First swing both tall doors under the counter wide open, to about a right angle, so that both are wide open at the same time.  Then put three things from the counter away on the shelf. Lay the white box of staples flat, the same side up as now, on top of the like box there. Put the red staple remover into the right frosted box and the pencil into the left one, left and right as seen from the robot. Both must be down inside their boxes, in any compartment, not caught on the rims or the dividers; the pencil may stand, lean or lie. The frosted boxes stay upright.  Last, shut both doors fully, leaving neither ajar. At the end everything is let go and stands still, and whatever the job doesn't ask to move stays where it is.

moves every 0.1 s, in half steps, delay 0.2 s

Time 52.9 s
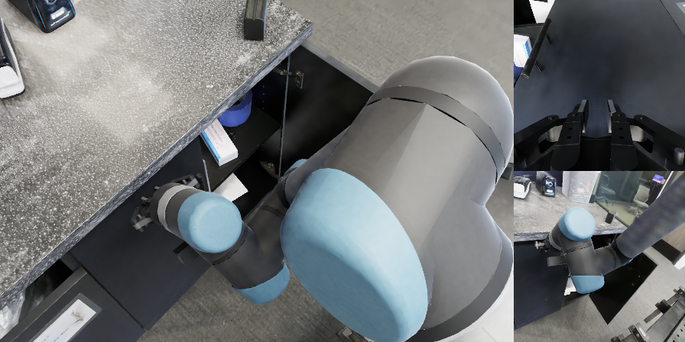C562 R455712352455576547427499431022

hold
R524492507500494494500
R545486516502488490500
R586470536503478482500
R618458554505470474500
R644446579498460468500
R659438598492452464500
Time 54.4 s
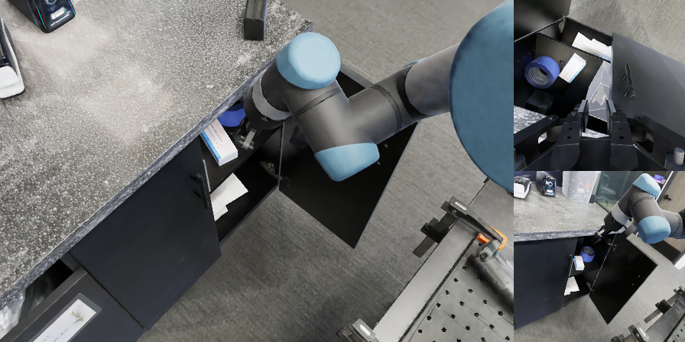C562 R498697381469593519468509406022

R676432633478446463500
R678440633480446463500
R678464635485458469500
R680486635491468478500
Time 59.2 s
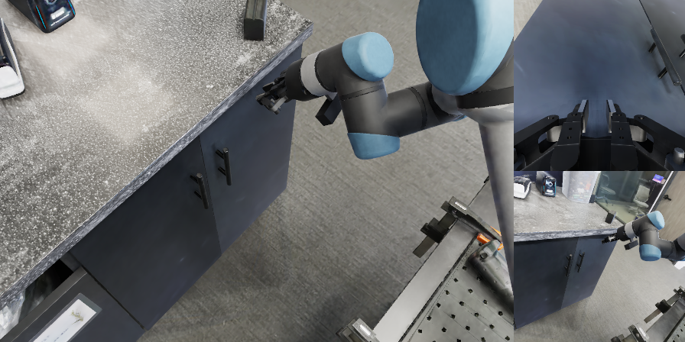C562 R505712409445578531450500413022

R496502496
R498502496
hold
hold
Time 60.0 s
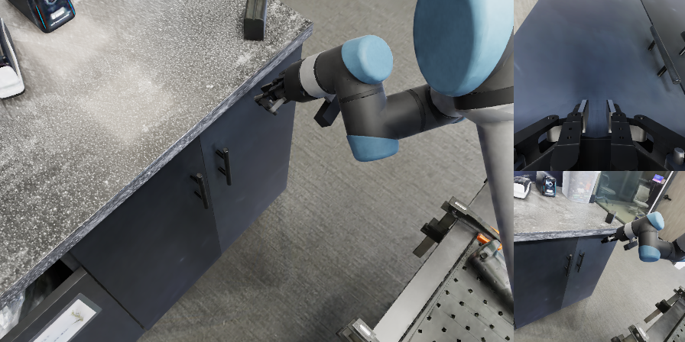C562 R505712409445577532450500414022

R507466396493542488540
R504438374489536483540
R501412360483526477534
R499396362481516475523
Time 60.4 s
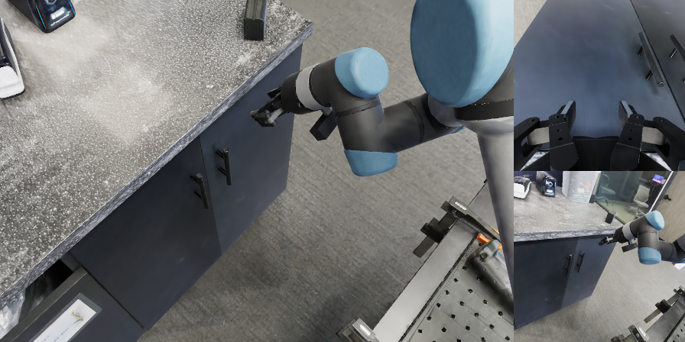C562 R505711401451580535441499419057

R496390368479508475523
R497402390483504477512
R498416410487502481500
R499442440491500488500
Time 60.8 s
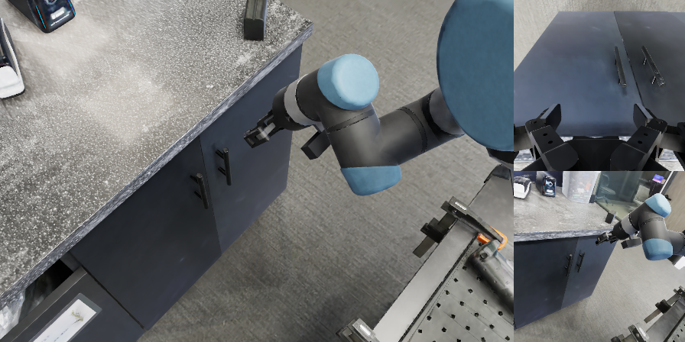C562 R505700384462587532434499425084

R500462464494500492500
R501476482
R502486492
R502490498
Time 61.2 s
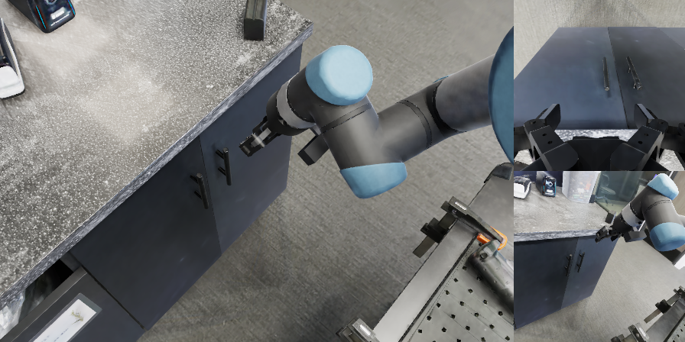C562 R504693375467590528434499425085

R502492500
R502494502
R500496502
hold
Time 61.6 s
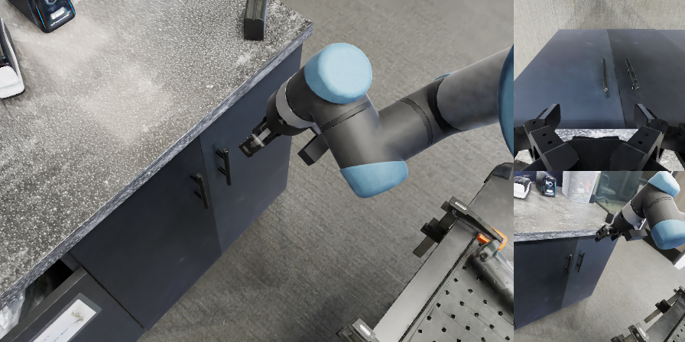C562 R504692375468591527434499425085

hold
hold
hold
hold
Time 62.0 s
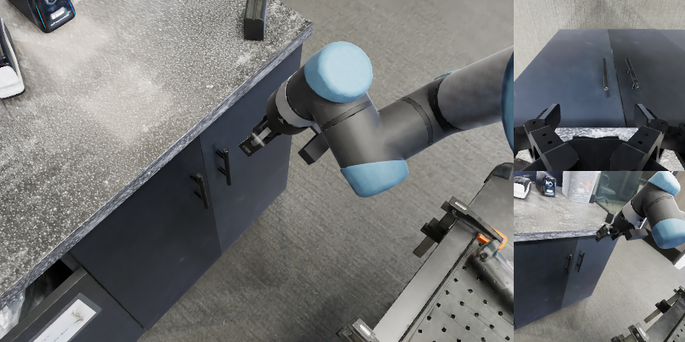C562 R505691375468591527434500425085

hold
hold
hold
hold
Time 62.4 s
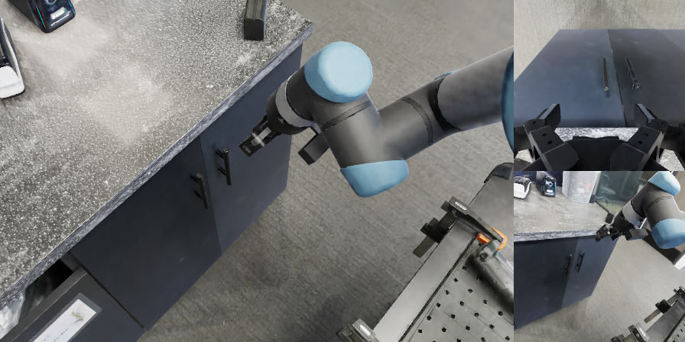C562 R505691375468591527434500425085

hold
hold
hold
hold
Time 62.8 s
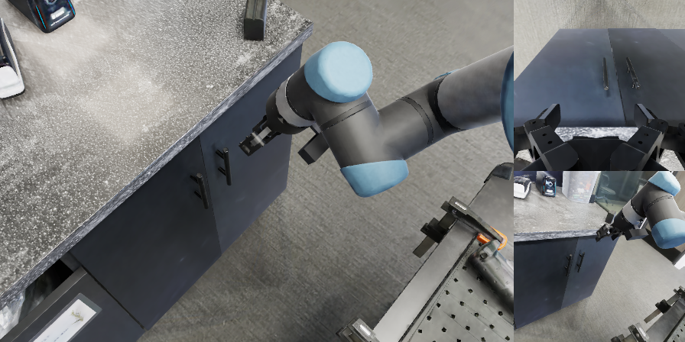C562 R504691375468591528434500425085

hold
hold
hold
hold
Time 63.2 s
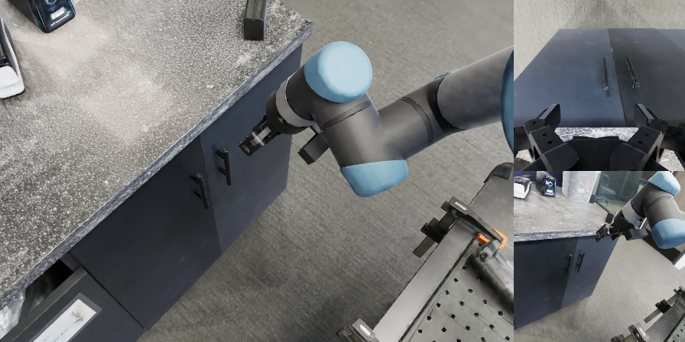C562 R504691375468591528434500425085

done
